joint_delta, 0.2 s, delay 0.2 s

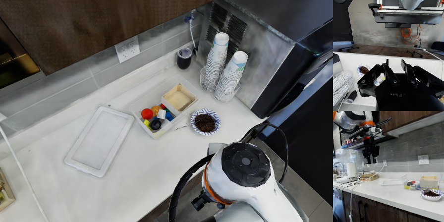R joints -6 -35 -8 -143 -8 110 -11, 360 -111 284, 0 -5 -100, -1 100 -5, 48. Camera 360 50 911, 41 -32 -85, -60 -80 0

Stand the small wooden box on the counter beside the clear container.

R506623467579512562456497
